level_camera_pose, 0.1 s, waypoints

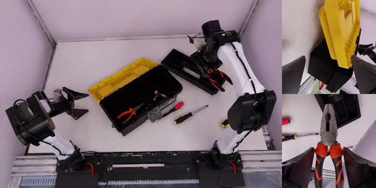R 268 737 547, 4 93 36, 85 -22 47, 59. L -310 882 474, 67 43 61, 17 -88 44, 88. Camera 956, -4 86 51, 100 4 0
R567684387504593536585478547059 L423720369567543561517412544088

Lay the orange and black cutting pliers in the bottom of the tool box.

R554679387488594533566483573018 L422721369567544560518412544088
